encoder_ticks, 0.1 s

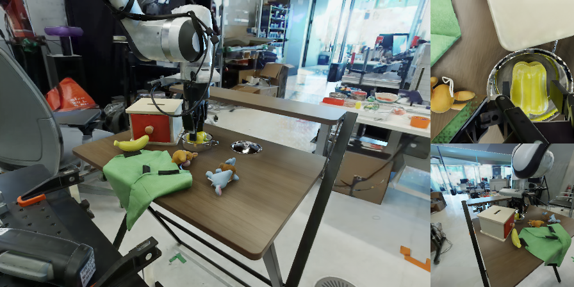R joints 9 59 8 -76 -11 134 84, 706 188 38, -1 0 -100, 90 44 -1, 51. Camera 239 -348 323, 66 64 -40, 71 -71 3
2149,2714,2136,1184,1924,3576,3005,51

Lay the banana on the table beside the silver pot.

2147,2675,2140,1161,1927,3556,3001,54
